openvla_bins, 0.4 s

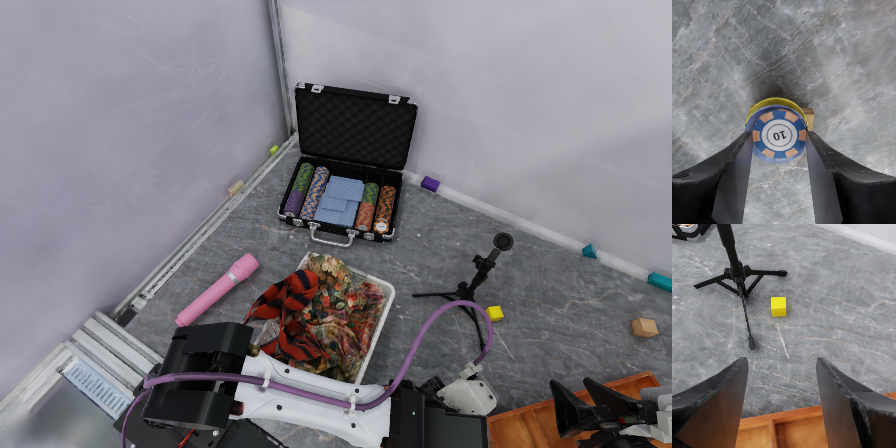R 370 249 564, -7 -70 71, 100 -5 5, 50. L 151 350 643, 41 28 87, 51 72 -48, 38. Camera 786, 0 -56 -83

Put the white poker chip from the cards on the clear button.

128 128 128 128 128 128 153 128 129 129 128 128 128 153
